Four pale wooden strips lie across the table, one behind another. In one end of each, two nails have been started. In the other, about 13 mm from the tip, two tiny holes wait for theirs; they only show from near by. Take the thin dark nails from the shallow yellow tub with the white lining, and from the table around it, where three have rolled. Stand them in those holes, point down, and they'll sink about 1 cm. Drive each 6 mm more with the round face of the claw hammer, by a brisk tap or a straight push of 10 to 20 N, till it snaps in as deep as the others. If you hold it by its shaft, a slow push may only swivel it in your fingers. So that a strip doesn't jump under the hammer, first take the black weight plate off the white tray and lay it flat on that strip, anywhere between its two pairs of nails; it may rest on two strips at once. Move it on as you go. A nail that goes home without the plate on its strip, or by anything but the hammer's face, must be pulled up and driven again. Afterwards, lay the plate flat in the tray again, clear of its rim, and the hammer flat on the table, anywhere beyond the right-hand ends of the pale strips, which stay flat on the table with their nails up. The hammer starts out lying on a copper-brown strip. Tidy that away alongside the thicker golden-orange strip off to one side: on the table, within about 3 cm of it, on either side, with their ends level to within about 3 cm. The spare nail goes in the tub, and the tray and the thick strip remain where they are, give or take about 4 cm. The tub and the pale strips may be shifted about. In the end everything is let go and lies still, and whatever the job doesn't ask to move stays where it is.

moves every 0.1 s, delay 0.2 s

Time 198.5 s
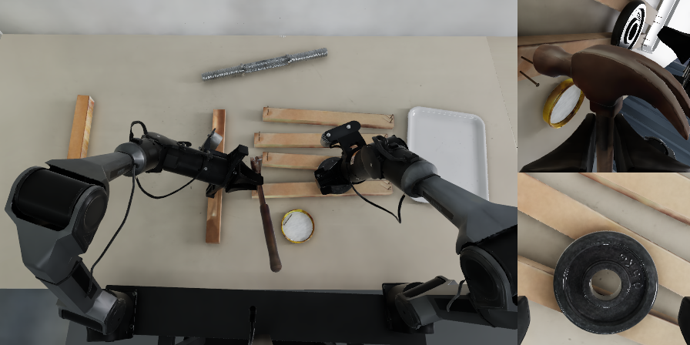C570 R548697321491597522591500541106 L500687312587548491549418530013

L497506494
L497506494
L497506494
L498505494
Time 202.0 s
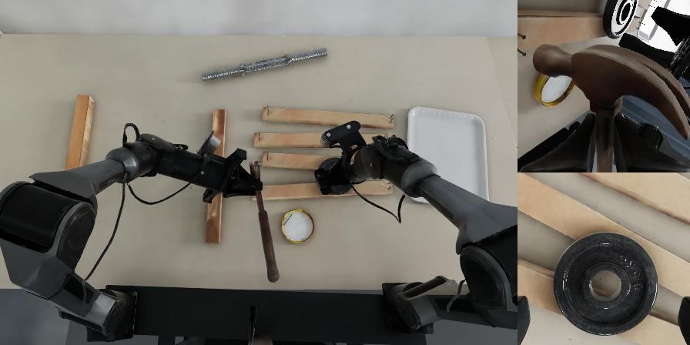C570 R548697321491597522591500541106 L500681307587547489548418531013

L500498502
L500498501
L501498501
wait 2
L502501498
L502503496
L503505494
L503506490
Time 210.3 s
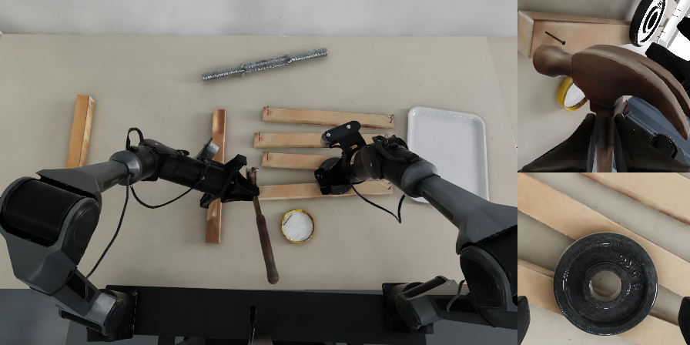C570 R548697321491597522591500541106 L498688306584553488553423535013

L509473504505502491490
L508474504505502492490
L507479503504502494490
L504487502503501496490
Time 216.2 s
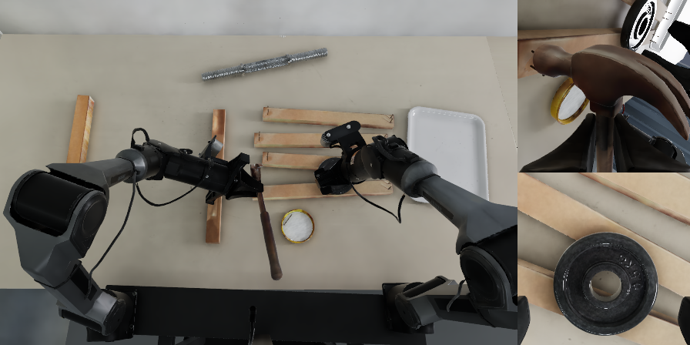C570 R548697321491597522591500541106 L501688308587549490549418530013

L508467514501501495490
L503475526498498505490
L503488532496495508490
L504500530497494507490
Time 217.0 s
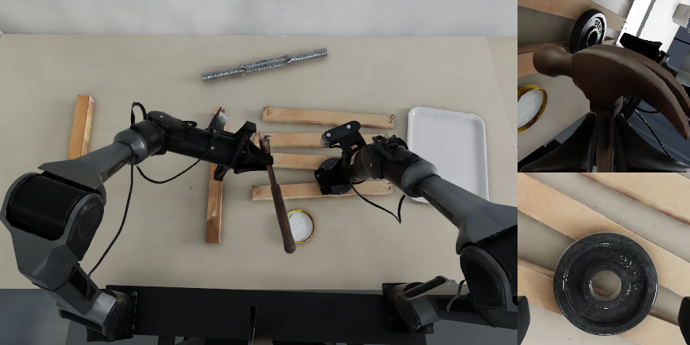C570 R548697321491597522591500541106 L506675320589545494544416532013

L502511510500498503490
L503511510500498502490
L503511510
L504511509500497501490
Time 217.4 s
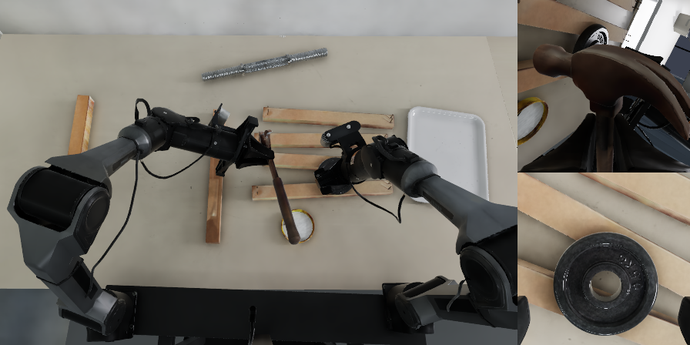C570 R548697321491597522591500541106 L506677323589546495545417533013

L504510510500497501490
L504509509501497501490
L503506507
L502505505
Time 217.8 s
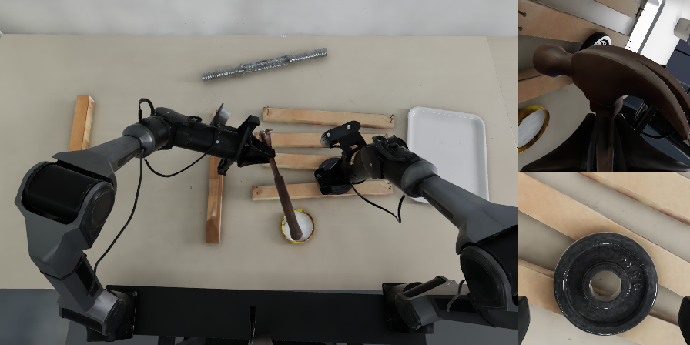C570 R548697321491597522591500541106 L507680325589546496544417535013

L502504504
L502504503
L502503503
L502503503
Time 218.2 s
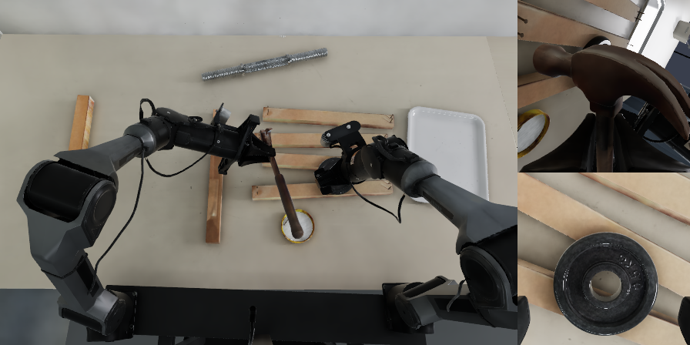C570 R548697321491597522591500541106 L507680326589546497544417535013

L501503503
L501502502
hold
hold
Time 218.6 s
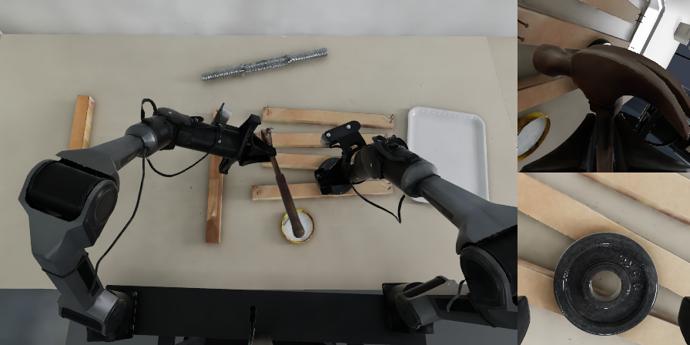C570 R548697321491597522591500541106 L507681326588547498545418535013

hold
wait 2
L501505501
L501510503
L501512502
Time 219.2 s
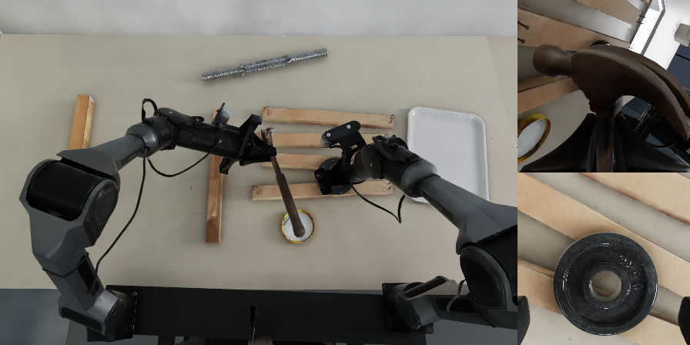C570 R548697321491597522591500541106 L507681326588547498545417535013

L500512501
L500511500499500501490
L499510498499500502490
L498510497
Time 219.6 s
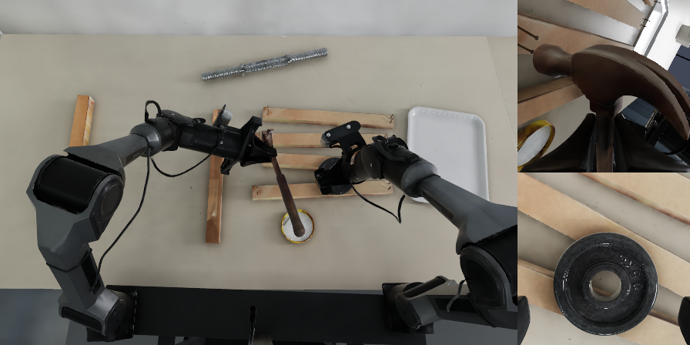C570 R548697321491597522591500541106 L508685327588547498545418535013

L498510496499500503490
L498511495498501503490
L497511495497500503490
L497511495498500503490
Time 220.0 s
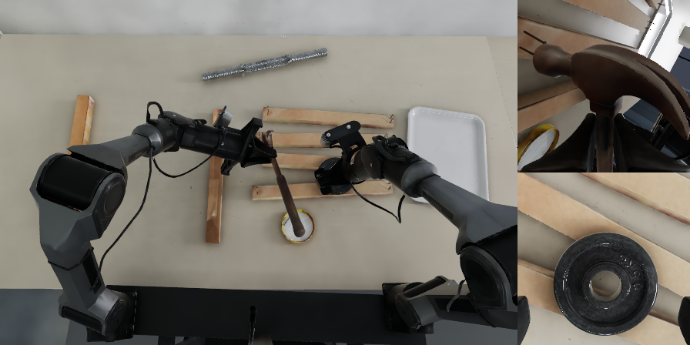C570 R548697321491597522591500541106 L508686327588548498546418534013

L497511495498500503490
L497511496497500503490
L497511496497500503490
L497510496497500502490
L497510496498500502490
L497509496498500502490
L497509496498500502490
L497509497498500502490
L497508497
L497507497
L498507497
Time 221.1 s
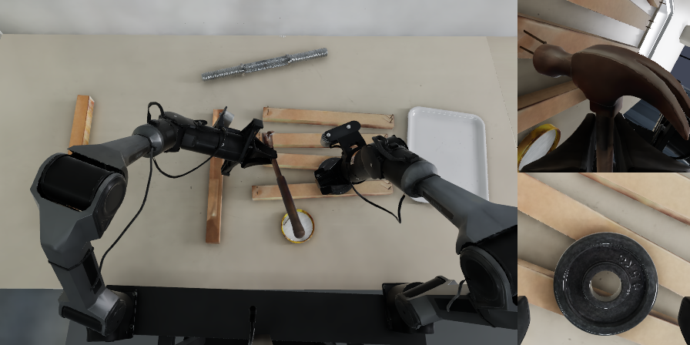C570 R548697321491597522591500541106 L508687327588548498546418534013

L498507498
L496513497497499504490
L494519496496499505490
L493522496495498506490
L493522496495498506490
L493524496495498507490
L492526495495498507490
L491528495494498508490
L490531494494498509490
L489533494494498510490
L489536493493498510490
L489535493493498510490
L489535494493498510490
L489535494493498510490
L489535494493498510490
L489534494493498510490
L489534494493498510490
L489535494493498510490
L489535494493498510490
L493520496495498506490
L498506499497499502490
L502493501499500498490
L506480502501500494490
L509468503503501491490
L512455503505502487490
L507451505503501493490
L502448508500500500490
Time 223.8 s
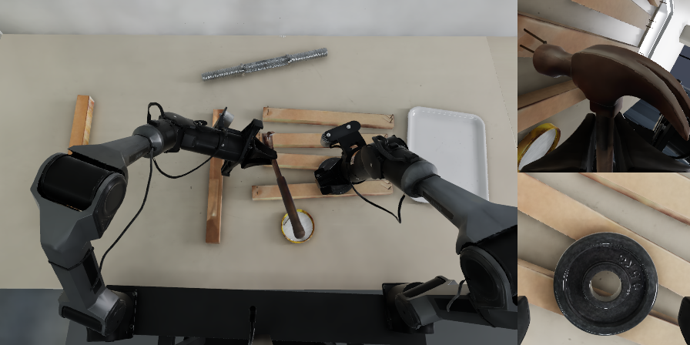C570 R548697321491597522591500541106 L508686327588548497545418535013

L500457510
L500468511505501498490
L501478510508502495490
L502479511508501494490
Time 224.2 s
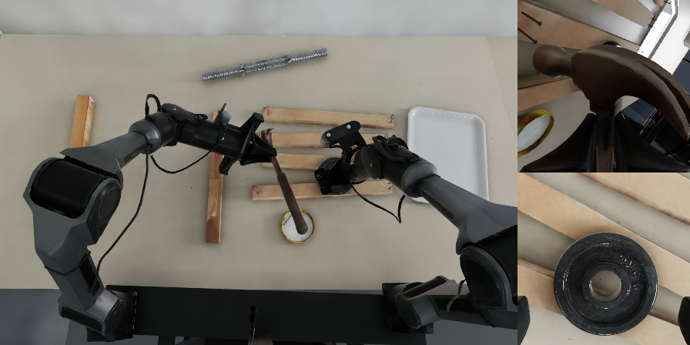C570 R548697321491597522591500541106 L507683326586552495549423541013

L503480511508501494490
L503480510508501493490
L503480510508501493490
L503480510508501493490
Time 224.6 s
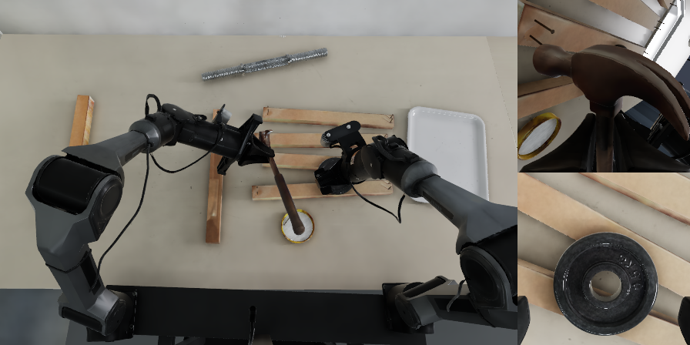C570 R548697321491597522591500541106 L506686327585552494550423540013

L504477510507501493490
L505474510507500493490
L506472510507500493490
L507471510508501493490
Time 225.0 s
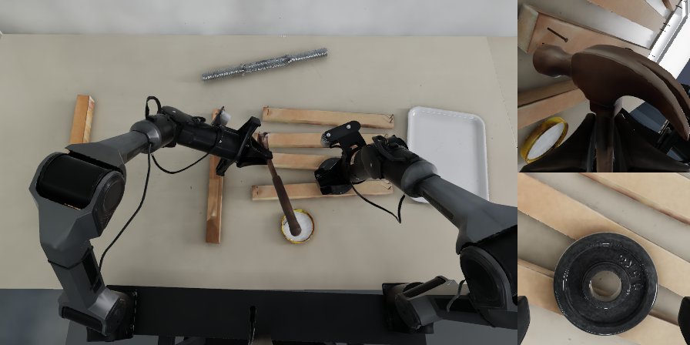C570 R548697321491597522591500541106 L505688327585552494550423540013

L506471509508501493490
L506471509508501493490
L506473508507501493490
L505477506505501494490
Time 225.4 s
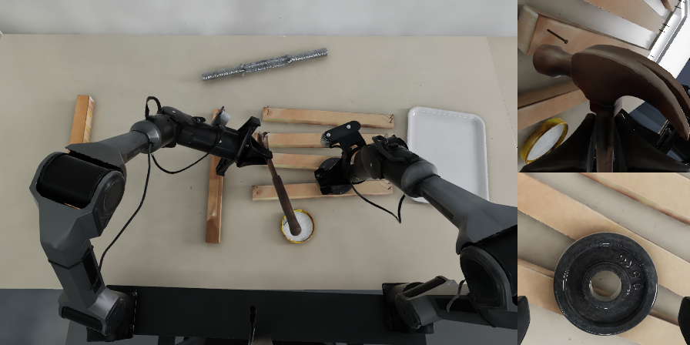C570 R548697321491597522591500541106 L506687328586551495549422539013

L503485503503501497490
L501494500
L500499500
hold
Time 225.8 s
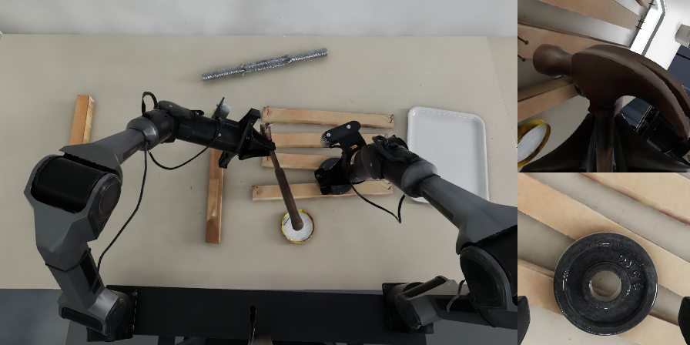C570 R548697321491597522591500541106 L507681330588547497545418534013

hold
hold
hold
hold
hold
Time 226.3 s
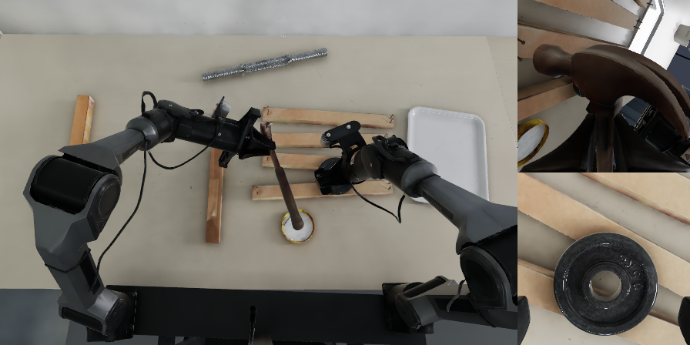C570 R548697321491597522591500541106 L507681330588547497545418535013

L502504493
L504506486
L503506487
L503507491
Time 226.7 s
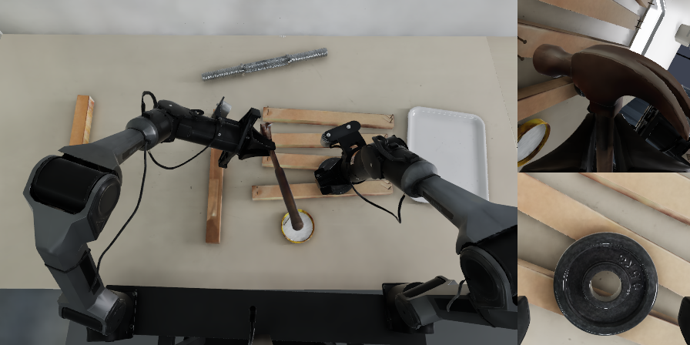C570 R548697321491597522591500541106 L507681329588548497546418534013

L502507497
L500509500
L500512500
L499516498
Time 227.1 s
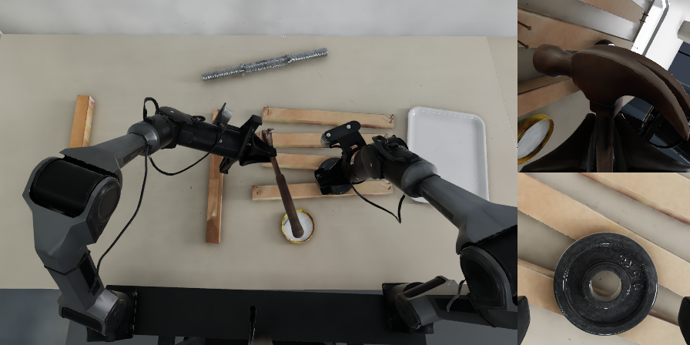C570 R548697321491597522591500541106 L507682327588547497546417533013

L499517497498498502490
L498517497497498502490
L498516497497498503490
L499515496498499503490
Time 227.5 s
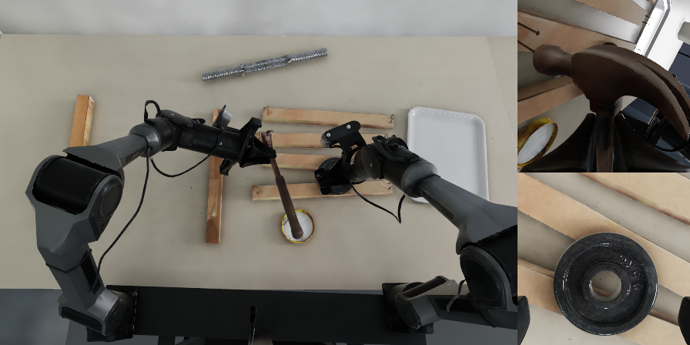C570 R548697321491597522591500541106 L507685326588548497546418534013

L499514496498499502490
L499511496
L500510496
L500510496
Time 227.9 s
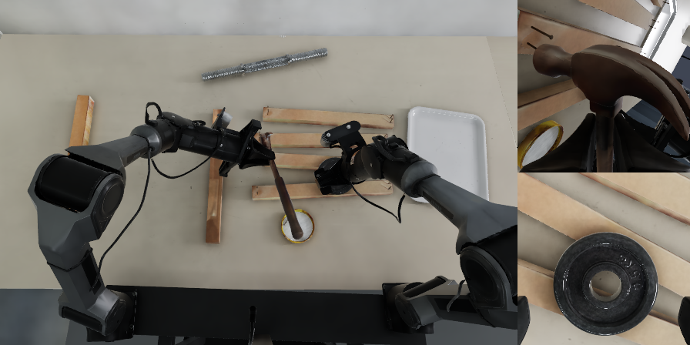C570 R548697321491597522591500541106 L507687326587549498547419535013

L499509496
L499509496
L499509496
L499509496
L500509497
L500508497
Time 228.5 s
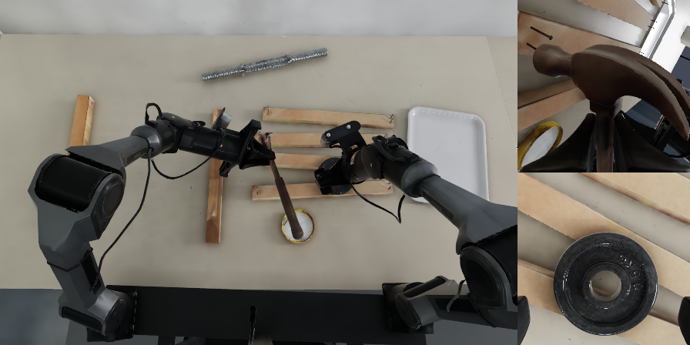C570 R548697321491597522591500541106 L507687326588548498546418535013

L499508497
L499507497
L499507497
L499506497
L499506497
L499506498
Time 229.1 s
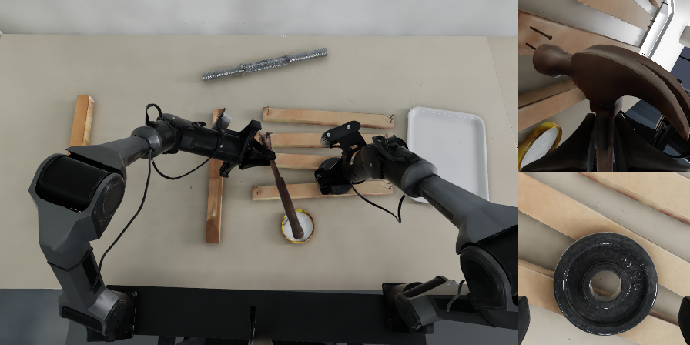C570 R548697321491597522591500541106 L507687326588548498546418535013

L499505498
L499505498
L499505498
L499504498
L497511498498499504490
L495517497497499505490
L494521496496499506490
L493520497496499506490
L493522497496498507490
L492525497496498508490
L491527496495498508490
L490529495495498509490
L489531495495498510490
L489533494494498510490
L489533494494498510490
L488533494494498510490
L488532495494498510490
L488532495494498510490
L488532495494498510490
L488532495494498510490
L488532494494498510490
L488532495494498510490
L487535494494498511490
L486538493494498511490
L485540493493498512490
L484543492493498513490
L482545492492497514490
L482547492492497514490
L482546492492497514490
L482545492492497514490
L482545492493497514490
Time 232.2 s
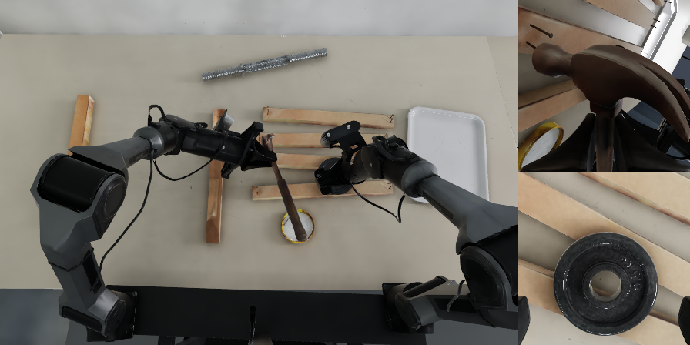C570 R548697321491597522591500541106 L508688326587549498547419534013

L481545492492497514490
L481545492492497514490
L481545493492497514490
L481545493492497514490
L481545493492497514490
L484533497494498510490
L487520501496498506490
L492509503497499502490
L496497504499499499490
L496499504
L495502503
L495503503
L495503503
L495503503
L495502503
L495503503
L495503503
L499490504501500497490
L503477506503500493490
L506465507505501490490
L509453507507502487490
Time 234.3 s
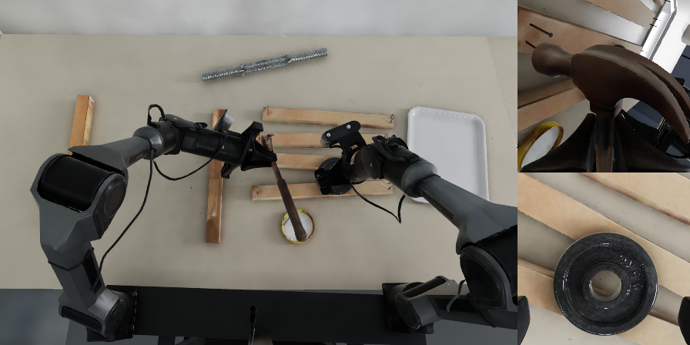C570 R548697321491597522591500541106 L508687326587548497546418535013

L506450507504501493490
L503447506501500500490
L502456508
L501467510506500498490
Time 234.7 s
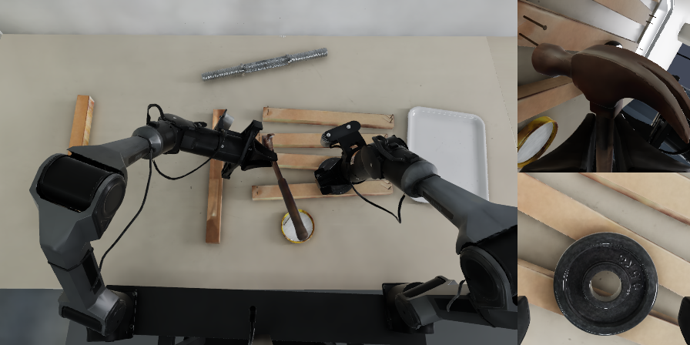C570 R548697321491597522591500541106 L508685325587549495546421539013

L502476511508500495490
L502479511509500494490
L502480511509501494490
L502480511508500494490
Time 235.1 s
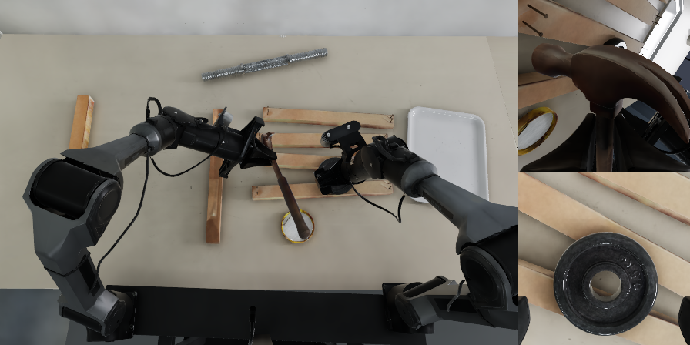C570 R548697321491597522591500541106 L507684325585552494549423541013

L502478512508500493490
L502478513508499493490
L502476513508499493490
L503474513508499493490
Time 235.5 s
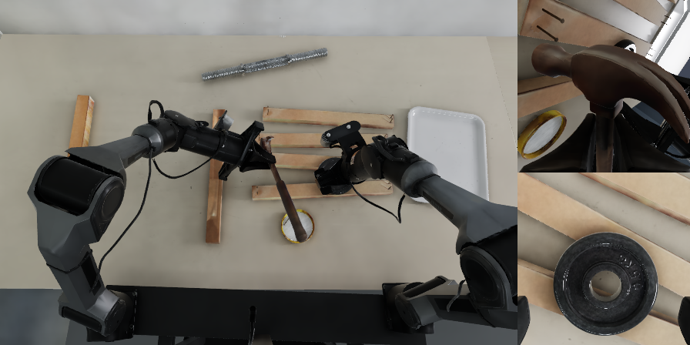C570 R548697321491597522591500541106 L507688324585552493550423540013

L503471514508499493490
L503470514508500493490
L503470513508500493490
L504469513508500493490
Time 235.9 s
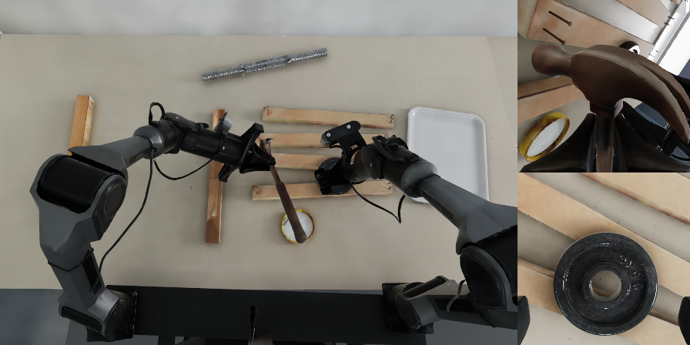C570 R548697321491597522591500541106 L507689324585552494550423540013

L504471512507500493490
L504476508506500495490
L502485504503500497490
L501494501
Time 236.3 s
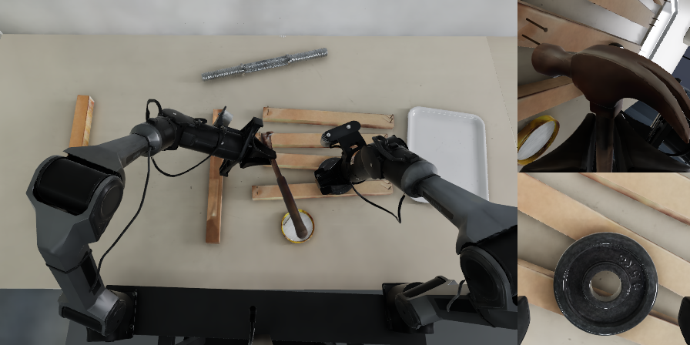C570 R548697321491597522591500541106 L508683327588548497546419536013

hold
hold
hold
L501503498
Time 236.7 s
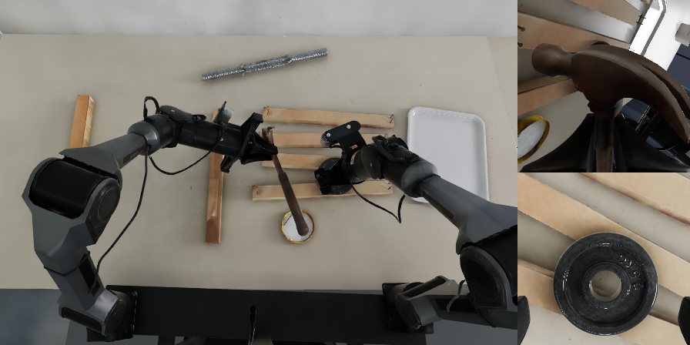C570 R548697321491597522591500541106 L508681327588547497545418535013

L502505495
L501508496
L500511497
L500514497
L500517497
L499520496
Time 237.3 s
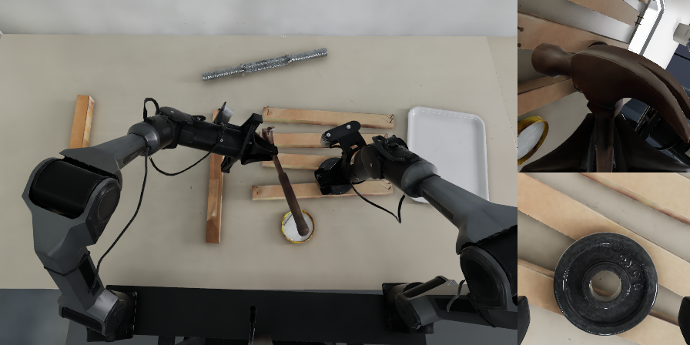C570 R548697321491597522591500541106 L508681327589546498544417534013

L498520496498500503490
L498519496498500504490
L497518496498500504490
L497518495498500504490
